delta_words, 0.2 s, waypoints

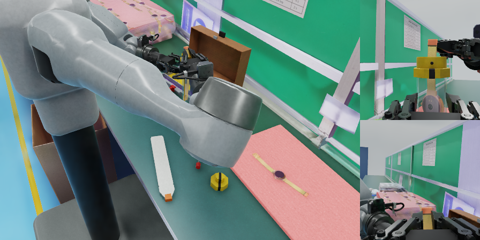R 24 478 911, -21 0 98, 97 -8 21, 15. L 24 557 921, 74 -11 -66, -67 0 -75, 45. Camera 793, 0 66 76, 100 0 0

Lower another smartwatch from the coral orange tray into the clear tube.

R down 4 tipaway 0 open 17 L right 0 tipaway 0 close 15
